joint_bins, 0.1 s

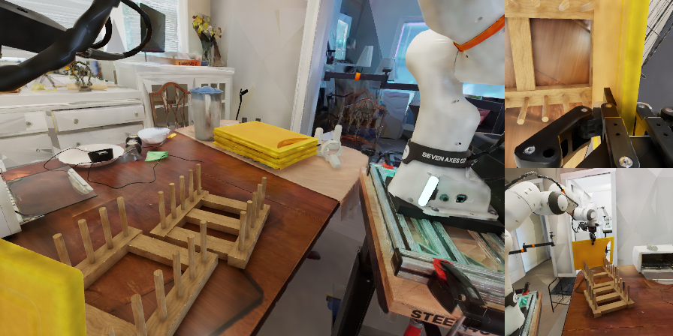R joints 43 52 4 -58 4 119 44, 546 605 281, 0 19 -98, 0 98 19, 13. Camera 258 657 420, 25 -88 -41, -95 -30 7

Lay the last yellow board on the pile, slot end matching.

128 124 128 127 128 126 128 1
